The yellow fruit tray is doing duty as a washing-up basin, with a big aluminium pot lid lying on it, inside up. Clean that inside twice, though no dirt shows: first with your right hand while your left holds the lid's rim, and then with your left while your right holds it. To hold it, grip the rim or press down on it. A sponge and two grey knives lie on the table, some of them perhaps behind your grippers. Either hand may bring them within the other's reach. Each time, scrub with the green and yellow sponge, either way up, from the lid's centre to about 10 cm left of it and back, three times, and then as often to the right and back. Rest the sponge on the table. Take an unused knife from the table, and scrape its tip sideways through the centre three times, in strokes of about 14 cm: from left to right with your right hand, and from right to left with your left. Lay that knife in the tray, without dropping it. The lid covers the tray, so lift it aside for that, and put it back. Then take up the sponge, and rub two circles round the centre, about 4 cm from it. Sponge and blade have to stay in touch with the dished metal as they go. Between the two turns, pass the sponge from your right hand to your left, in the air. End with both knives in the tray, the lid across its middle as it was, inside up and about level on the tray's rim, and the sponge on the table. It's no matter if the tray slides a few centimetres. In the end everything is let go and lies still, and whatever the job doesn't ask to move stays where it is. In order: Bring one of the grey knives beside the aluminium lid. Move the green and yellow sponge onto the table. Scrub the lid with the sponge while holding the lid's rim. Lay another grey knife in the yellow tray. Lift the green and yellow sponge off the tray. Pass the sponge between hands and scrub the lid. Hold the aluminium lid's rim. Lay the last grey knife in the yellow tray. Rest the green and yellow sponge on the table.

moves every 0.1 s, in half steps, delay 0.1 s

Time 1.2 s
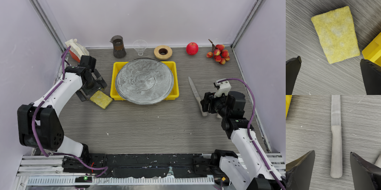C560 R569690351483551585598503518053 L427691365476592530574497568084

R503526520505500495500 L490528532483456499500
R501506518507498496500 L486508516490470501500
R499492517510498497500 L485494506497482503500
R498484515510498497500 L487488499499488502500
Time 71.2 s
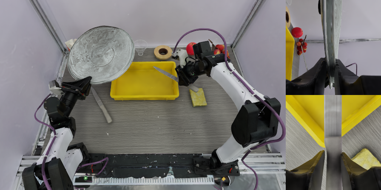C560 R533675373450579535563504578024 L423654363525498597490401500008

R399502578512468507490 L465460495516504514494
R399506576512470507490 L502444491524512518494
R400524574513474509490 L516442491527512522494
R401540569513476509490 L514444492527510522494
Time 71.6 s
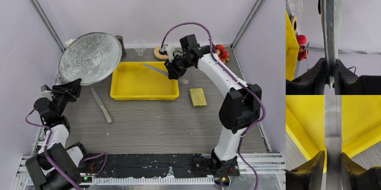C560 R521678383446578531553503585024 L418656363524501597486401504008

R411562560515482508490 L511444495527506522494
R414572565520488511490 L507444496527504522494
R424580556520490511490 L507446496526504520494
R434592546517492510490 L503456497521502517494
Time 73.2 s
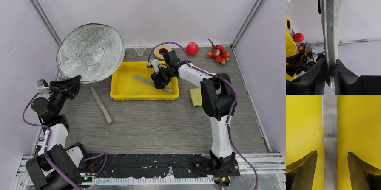C560 R509707389443577528546502589048 L420649362528491595496400492008

R479516508 L496504501
R483514505 L498504501
R488506503
R497500503
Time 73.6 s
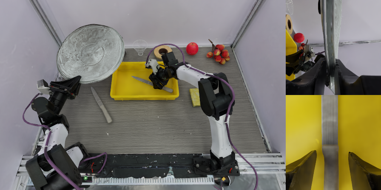C560 R507709390442576528545501589048 L420649362528492596495400493008

hold
hold
hold
hold
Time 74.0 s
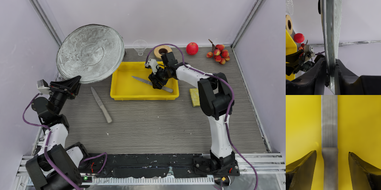C560 R506709390441576528545501589048 L419649362528492596495400493008

hold
R507482490495500497500
R514462482491500496500
R516422477488500495500
R517378481491500496500
R509328504504500501500
R504298522516500506500
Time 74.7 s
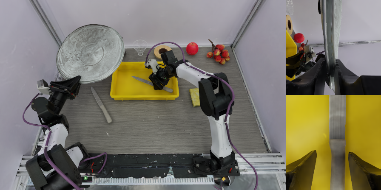C560 R507704388444580522545507589048 L419649362528492596495400493008

R533296516524520512536 L516506504500496500494
R565310501527538513536 L531510506498494499494
R611358473530560517526 L566510506500494500494
R639396469536576519500 L592512501
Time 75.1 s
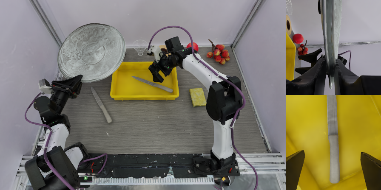C560 R515679385443573538557502582084 L427648363529491595494400492008

R653436461538586518500 L607520497499496502494
R654450465540588518500 L608526499497496503494
R653452468540588518500 L602526502499496502494
R653450468542588517500 L599520504501494502494
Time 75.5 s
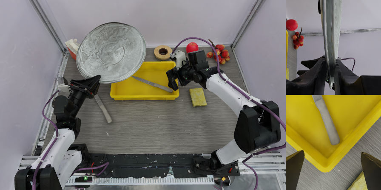C560 R538679372459565564584500554084 L450649361538491592494400493008

R653448468544586517500 L602512502504496501494
R652448466546584516500 L605494498512498499494
R626472477543568513500 L600486493521502494494
R603496490538554508500 L593476491526504491494
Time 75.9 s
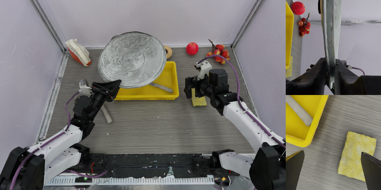C560 R558679362480551584597501522084 L471659359545499589497400501008

R564530505528536505500 L561486495528502488494
R539552512517524501500 L533498499526500489494
R525546514512516499500 L506504500522496490494
R521536515510512497500 L493514498515496494494
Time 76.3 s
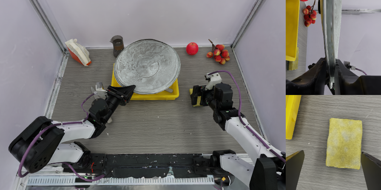C560 R562690360486551585599503514084 L479667360547499588498400500008

R519508517512510497500 L492496492515496494494
R520488519513510496500 L493474490517498493494
R519474522513510496500 L495460489519500493494
R520474519512510497500 L495460489517502493494
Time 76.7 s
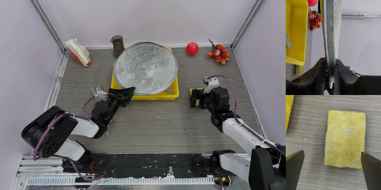C560 R562694360486550586599503514084 L478670361544499590498400500008

R519480515509510495500 L497468488515502494494
R519480515509510495500 L497470488513502496494
R518480514509510495500 L499472488513502496494
R513484511508508498500 L499476490512502497494
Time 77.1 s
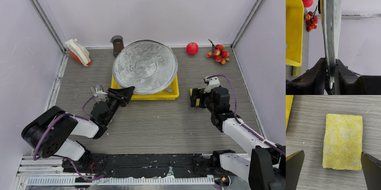C560 R563693361489548587599502512084 L477669360544497590498400497008

R508488508506504498500 L500480492507502496494
R504490505 L501486496505502496494
R501494504 L501492498
R499496502
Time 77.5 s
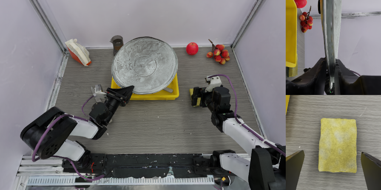C560 R564692362491547588600501509084 L477665359544491589495400493008

R498496501 L504508499
R496496501 L502510499
R498496501 L502510499
R498496501 L502510499
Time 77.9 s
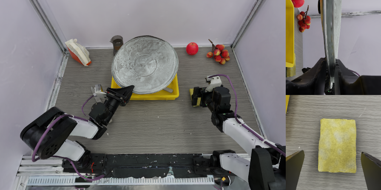C560 R564691362492546588600501509084 L477665359545491589495400492008

R498496501 L501510502
R498496501 L501508502
R498496501 L501508502
L501508502
L501508502
L501508502
L501508502
L501508502
L501506502
L501506502
hold
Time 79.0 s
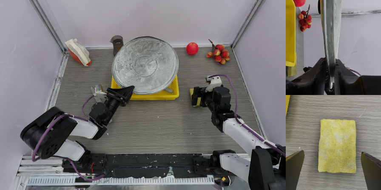C560 R564691362492546588600501509084 L477666359545492589496400493008

hold
hold
hold
hold
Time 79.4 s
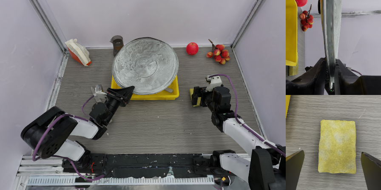C560 R564691362492546588600501509084 L477667359545493589496400494008

R504508505504504501500 L500506500498500501494
R510514514511506501500 L498516501496500501494
R514534513511508501500 L498534501490500503494
R516562506506508500500 L500550500487500506494
R510580493 L498558499485500506494
R506574490500504500500 L497560497485500506494
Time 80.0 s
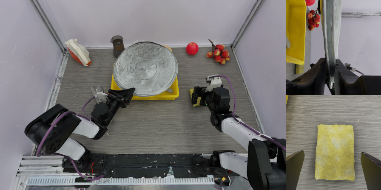C560 R566698363493544589600501508084 L478676360545503589502400503008

R504562491500502500500 L497550497487500504494
R501560489500502500500 L497538497490500501494
R503554487498502499500 L498526499494500500494
R502548485496502499500 L498524499494500500494
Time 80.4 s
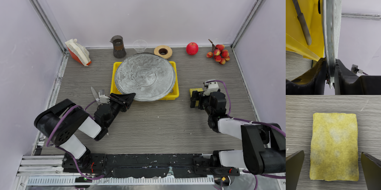C560 R566705363493546589600501508084 L478685359545513589506401511008

R503530487 L498524499494500500494
R503520487 L498522499494500500494
R502520485 L498520499492498494494
R503522482 L498516499490498488494
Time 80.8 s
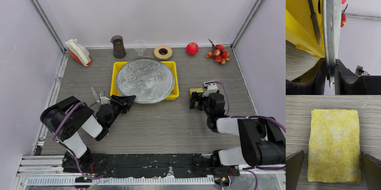C560 R566706364493545589600501508084 L477690359544517588508402516008

R503524481 L498522499489498489494
R503526481494502500500 L497526497488498493494
R503524482494502500500 L497524497489498497494
R501514489 L495524497489498499494
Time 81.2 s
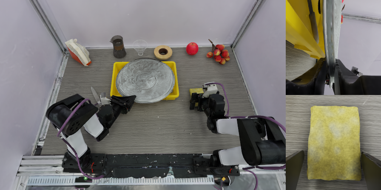C560 R566708362493546588600501507084 L478690360545516588502401517008

R501504496 L495524497490498501494
L495524497490500503494
L495524497490500503494
L495524497490500503494
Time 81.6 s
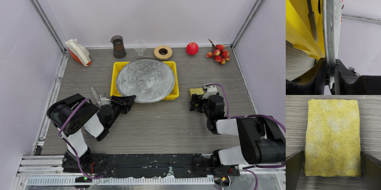C560 R566709362494547588600500507084 L478690360545516588501402517008

L496524495490500503494
L498524494491500505494
L498524494491500505494
L496524495491500505494
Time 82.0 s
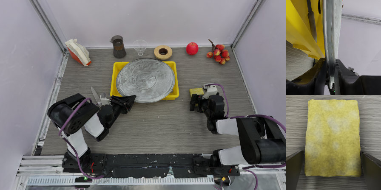C560 R566709362494547588600501506084 L478690360545516588500402518008

L495524495491500505494
L496524495493500504494
L498522494493500504494
L498522494493500504494
L496520495493500504494
L495518497493500504494
L495518497493500504494
L496518495493500504494
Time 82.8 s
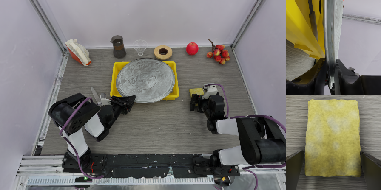C560 R566709362494547588600501506084 L478691359545517588501402519008

L498516494495500504493
L499510496
L500504500
hold
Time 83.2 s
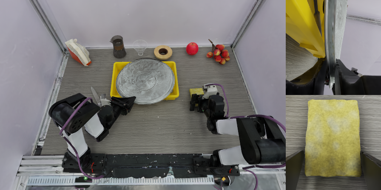C560 R566708362494547588600501506084 L477693359544519587502402520009

hold
hold
hold
R500502500500500500460
R500502500500500500460
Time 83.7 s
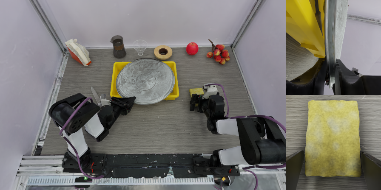C560 R566708362494547588600501506073 L477693359544520587502402521009

R500502500500500500460
R500502500500500500460
R500502500500500500460
R500502500500500500460
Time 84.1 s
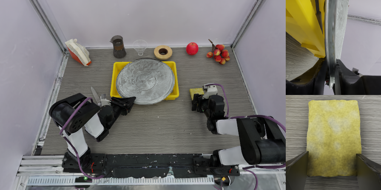C560 R566708362494547588600501506065 L477693359544520587502402521009

R501488487489504499490
R499476473479506498490
R494424477479506498490
R487374491484504496490
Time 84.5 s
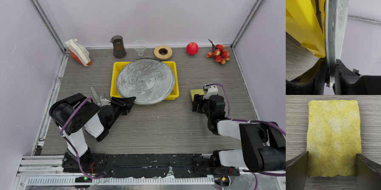C560 R566705359495551586600501505065 L477693359544520587502402521009

R470328521499500498490
R459312532508498498490
R417378536499486496490
R384440539490476493490
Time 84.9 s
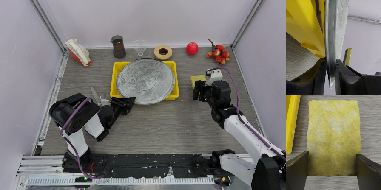C560 R559674366492542590600500508065 L477693359544520587502402521009

R355488547488466487490
R347504555491462484490
R340494557499456488490
R329478558505452495490
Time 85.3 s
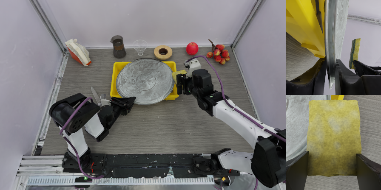C560 R531678372475552582595496532064 L477693359544520587502402521009

R328476561505452496490
R327482559505454496490
R363510551508464500490
R399538541513474501490
